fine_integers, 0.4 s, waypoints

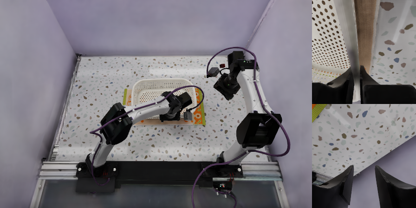R 330 -347 190, 19 -3 -98, 76 -63 17, 39. L 262 -15 75, 21 2 -98, -98 -2 -21, 10. Camera -138 9 980, 47 1 -88, 0 -100 -1
32993,-34694,19003,27346,12910,2440,3920,26239,-1514,7489,-21209,20817,-2135,958

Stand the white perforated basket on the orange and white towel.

32988,-34689,19004,27352,12903,2440,4018,26069,-1617,7002,-21193,21007,-1868,0
